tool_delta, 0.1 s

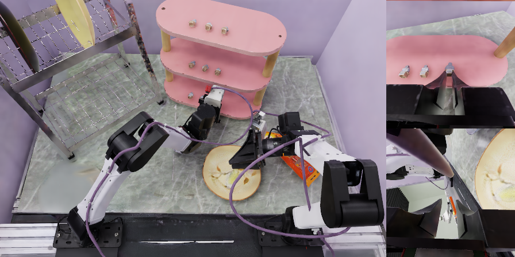R 137 809 365, -94 33 5, 33 94 2, 31. L 96 887 640, 35 16 92, 94 -1 -35, 13. Camera 947, 1 86 51, 100 -1 0

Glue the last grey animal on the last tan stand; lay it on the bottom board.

R494495498502498501501 L493491505502501502494
